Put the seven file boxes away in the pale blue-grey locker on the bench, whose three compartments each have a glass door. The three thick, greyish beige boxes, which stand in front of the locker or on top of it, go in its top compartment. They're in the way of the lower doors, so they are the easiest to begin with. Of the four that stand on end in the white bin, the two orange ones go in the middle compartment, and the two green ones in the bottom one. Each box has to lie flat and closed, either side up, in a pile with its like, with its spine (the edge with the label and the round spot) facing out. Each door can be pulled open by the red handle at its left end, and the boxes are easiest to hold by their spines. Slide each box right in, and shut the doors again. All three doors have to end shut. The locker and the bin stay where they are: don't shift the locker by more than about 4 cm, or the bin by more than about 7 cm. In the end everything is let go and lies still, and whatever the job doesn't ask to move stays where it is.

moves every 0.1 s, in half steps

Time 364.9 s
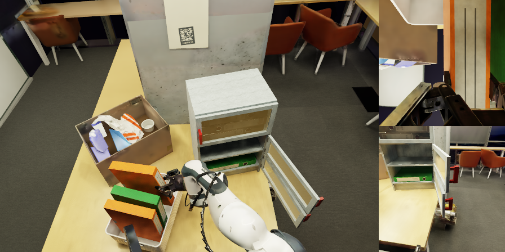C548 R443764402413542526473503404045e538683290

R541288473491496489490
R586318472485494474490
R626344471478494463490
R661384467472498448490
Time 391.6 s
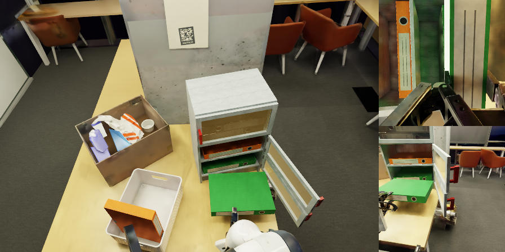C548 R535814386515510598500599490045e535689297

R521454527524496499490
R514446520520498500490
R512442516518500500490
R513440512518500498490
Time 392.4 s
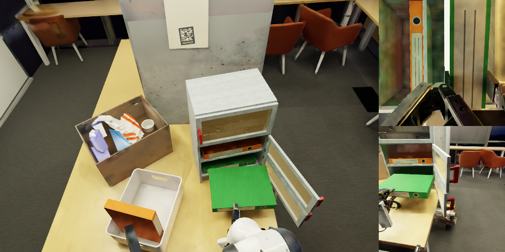C548 R537810390514501599500600499045e536691300

R507484495
R503492494
R498498496
hold
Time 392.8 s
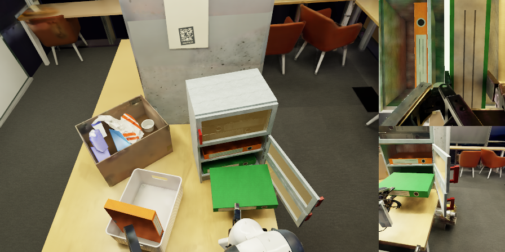C548 R538808389514500599500600500045e537690298

R498504500
R498504502
R498504502
R498504502
R498504502
R498504502
R498504502
R498504502
R500504498498496500490
R500504496498494500490
R505502491498490500490
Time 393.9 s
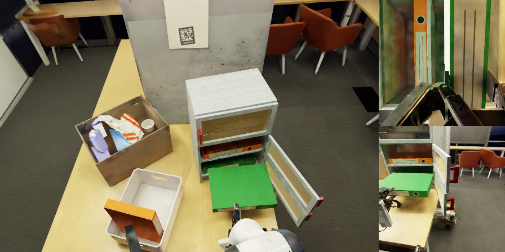C548 R537808389511500599500600500045e537690298

R512502487498488500490
R514500484500488500490e487494488
R514496484500488500490e484494486
R510492483500490500490
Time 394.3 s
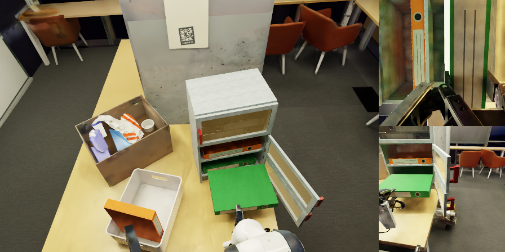C548 R539809387506501600500600499045e536690298

R502490484500488500490
R502488486502490500490
R502488486502492500490
R497490490502494500490
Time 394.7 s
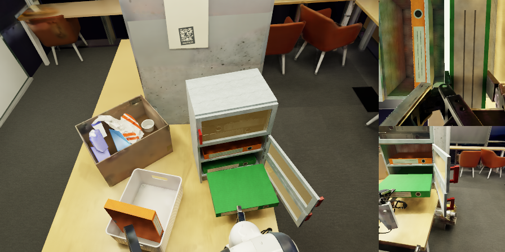C548 R540808386501501600500600499045e532689296

R497494492e469500486
R498494496e477500489
R500496496
R502500498
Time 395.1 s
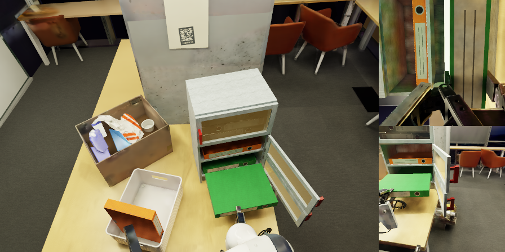C548 R539808385499501600499600499045e529689295

R506500499
R506500499
R506500499
hold
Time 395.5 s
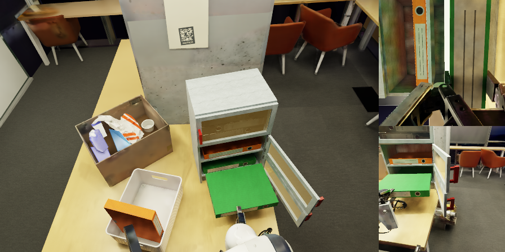C548 R539808385499501600500600499045e529689295

hold
hold
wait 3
R498500514
R497500526
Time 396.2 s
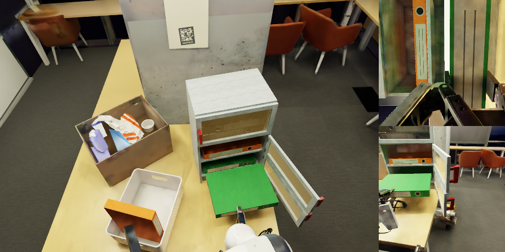C548 R539807385499500600500600500045e528689295

R493500539
R492500549e470512500
R493506556e464516500
R491508557
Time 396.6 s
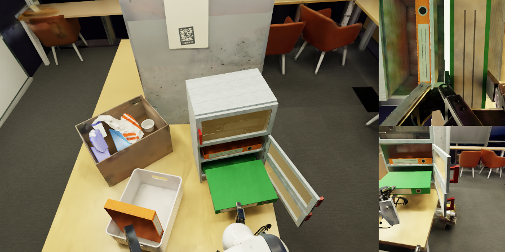C548 R539806391500499600500600501045e526690295

R487512563
R488514569
R489514589e464532516
R487514607e459540519
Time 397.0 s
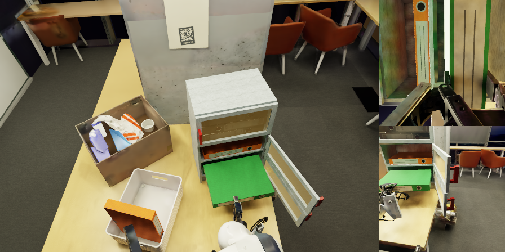C548 R537806399499499600500600501045e523693296

R481514625
R476516634
R478518638
R483520641e467568542
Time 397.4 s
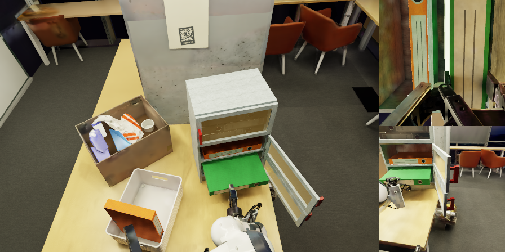C548 R533805416499499600500600501045e519699299

R488526638e467576544
R488532634
R487538613
R487542593494500497490
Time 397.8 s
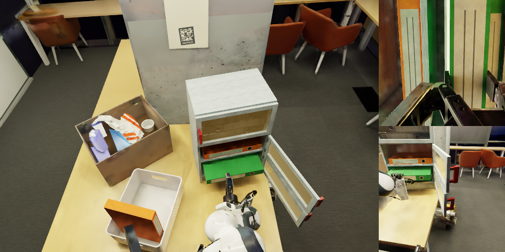C548 R530806433499498600500600502045e515707304

R498540566494500497490e473564525
R509532545494502499490e472552515
R510524531494502499524
R505518523494502497524
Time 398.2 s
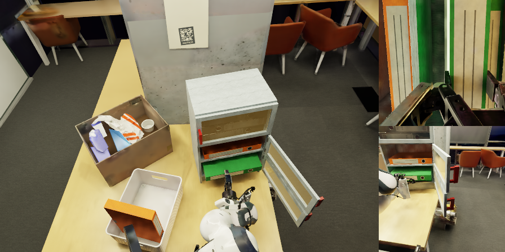C548 R529809439498498600500600502049e511713306

R502514514494502497524
R507516509494502499517e472524495
R514522482492502499508e466514484
R517528458490502499500
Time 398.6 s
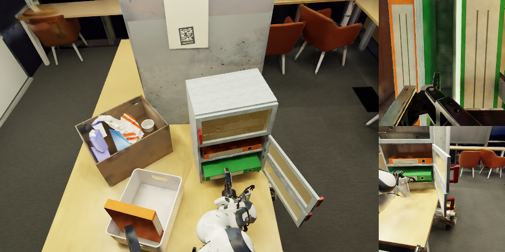C548 R529807440498497600499600503069e509714305

R518532432490502499500
R524530416490502499500
R541524428492510499500e475488471
R555516446492516499500e482490478
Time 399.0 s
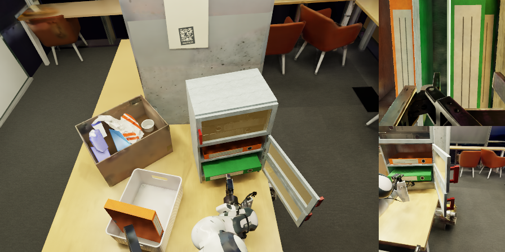C548 R532809431500498600500600502069e504714301

R560510473494520499460
R561514493494522499460
R556520507492520501460
R548526516490518499462
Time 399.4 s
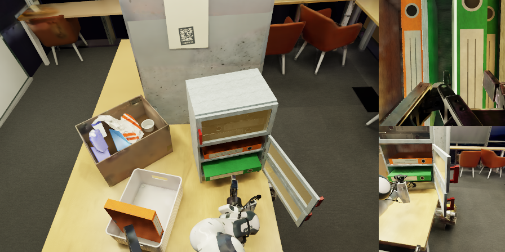C548 R539807429508496600499600505042e503714300

R533530528488514497471e504522517
R522532539488510497481e504528521
R511534558488506497491
R504538571489504495500
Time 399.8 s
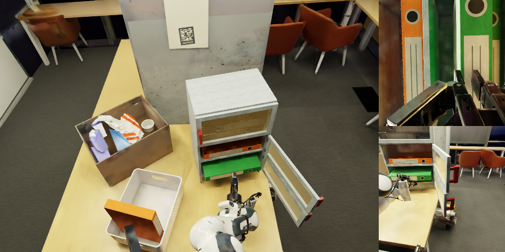C548 R540806434511496599498600505018e503716301

R503540581489504495500
R504540587489504495500
R504542585488504497500
R504542583488504497500
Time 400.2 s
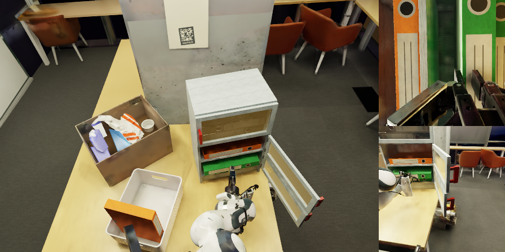C548 R538805445511496599499600505018e504721305

R504544567488504497500
R506544551488504497500
R508544535488504497500
R511544523488506497500
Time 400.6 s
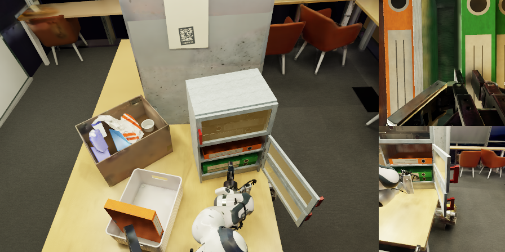C548 R537806451511495599499600505018e506725308

R512542516488506497500e508524515
R513540512488504497500e507520513
R513540508486504496500
R515538506486504496500
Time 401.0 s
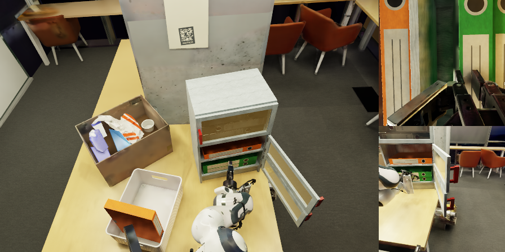C548 R537807452512496599499600504018e506726309

R515536506488504497500
R513528506490504497500
R512520503494502497500
R508512503
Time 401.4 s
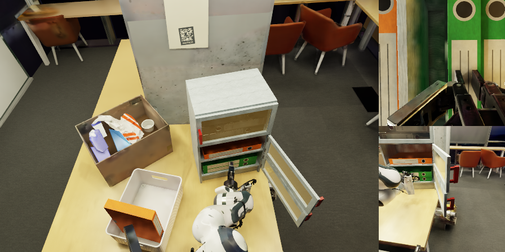C548 R538810453513500599500600500018e506727310

R502506500
hold
R496500498
R496498498
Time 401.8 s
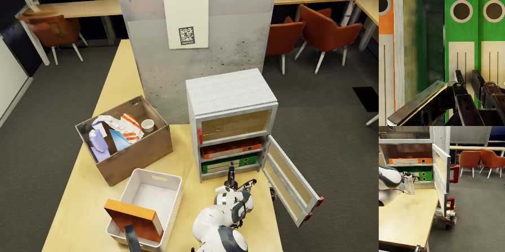C548 R539811453513500599500600500018e507728310

hold
hold
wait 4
R506496464
R512496433
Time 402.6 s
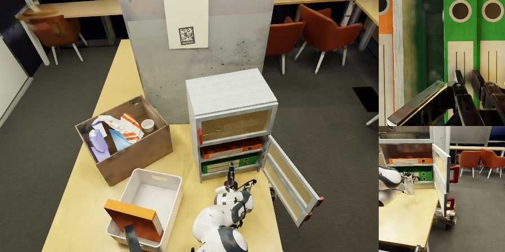C548 R539812452514501599500600499018e506727309

R498498383497516508540
R478498344496530518540
R443492332485546526540
R421486336474556529540e489368406
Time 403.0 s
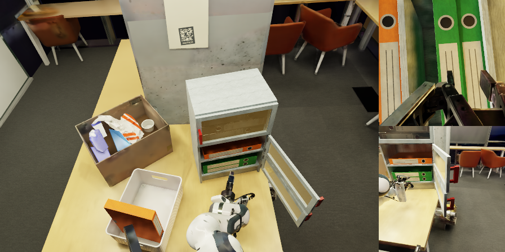C548 R536814435529506595491600496044e502718302

R413476353456556531534e526356414
R417468371444552534525
R427456385431540536516
R435452390425530537507
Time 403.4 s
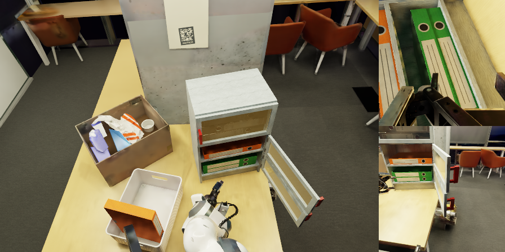C548 R519810418549537579472593475074e506701291

R439450386423514541500
R441450382422502543500
R446450379426490548500
R447450373430484550500
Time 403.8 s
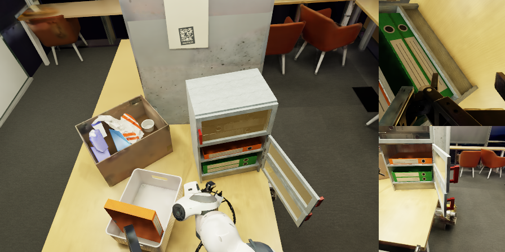C548 R506801405537573557453568443073e522685284

R449456373437476553500
R448462375443472556500
R451476383453470555500
R454488392459472556500
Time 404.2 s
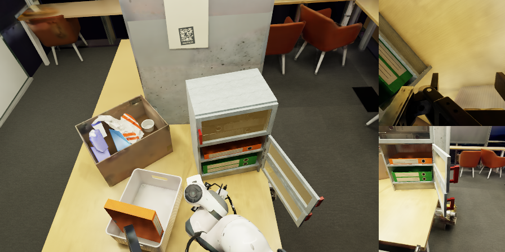C548 R496792391506593536448533421073e536676276

R455500404469472555500
R456510414476474553500
R457516422482476552500
R458520429488478553500
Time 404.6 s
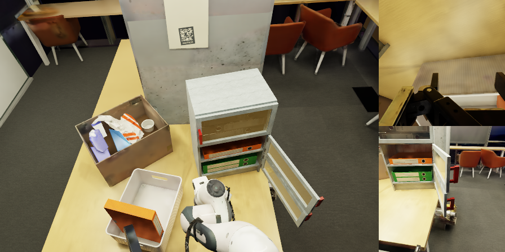C548 R487790380472593523456509411073e541673270

R458520431493480556500
R456520428495480558500
R451516422501480561500
R443512417506482565500
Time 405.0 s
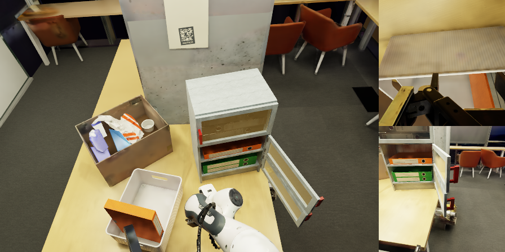C548 R478790372442580519466498406073e542673269

R428508413516486570500
R416506408524490573500
R396516427523496561500
R383528448521500547500
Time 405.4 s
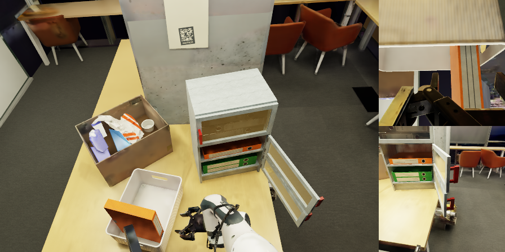C548 R464789361417551523472500404073e542673269

R390542479511502527500
R397556500502500514500
R420558513495500505500
R437554521494502503500
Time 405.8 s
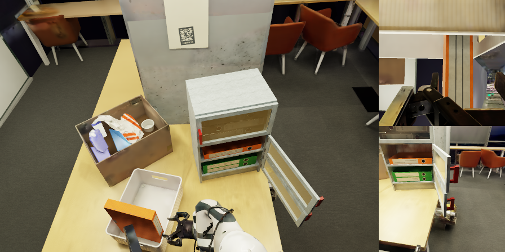C548 R449792359413542525474503404073e537675274

R461546520494504501500
R480540512494504499500
R491536507492504499500
R498532502492504499500
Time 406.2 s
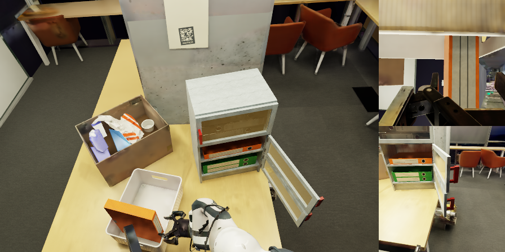C548 R446793361412541525474503404073e535677278

R498530500492504499500
R500532500492504499500
R500530500492504499500
R500522500494502497500
